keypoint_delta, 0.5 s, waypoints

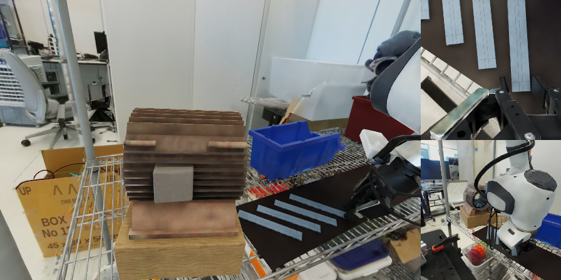R 364 341 382, -35 92 18, 48 2 88, 36. Camera 365, 3 42 91, 100 -7 0

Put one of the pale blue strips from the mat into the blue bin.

R499509505500499506494498498
